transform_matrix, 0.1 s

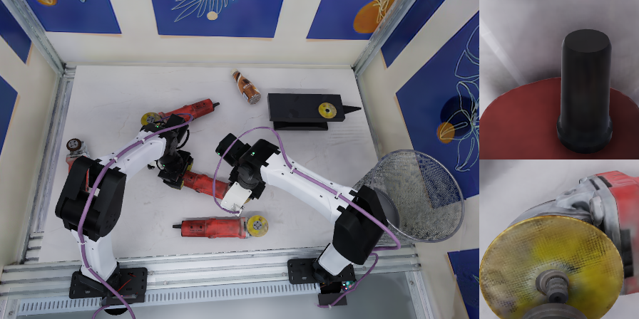R 236 -77 108, 3 2 -100, 54 84 3, 26. L 305 107 30, -12 -24 -96, 92 -39 -1, 49. Camera -18 23 925, 39 -10 -91, -6 -99 9
right matrix: -0.839 0.544 0.028 0.236 0.545 0.838 0.023 -0.077 -0.011 0.034 -0.999 0.108; gripper: 0.026
left matrix: 0.377 0.919 -0.117 0.305 0.887 -0.394 -0.241 0.107 -0.268 -0.013 -0.963 0.030; gripper: 0.049

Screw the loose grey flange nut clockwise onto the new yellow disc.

right matrix: -0.844 0.536 -0.005 0.234 0.536 0.844 -0.012 -0.073 -0.002 -0.013 -1.000 0.093; gripper: 0.000
left matrix: 0.378 0.918 -0.118 0.305 0.886 -0.396 -0.241 0.107 -0.268 -0.013 -0.963 0.030; gripper: 0.007
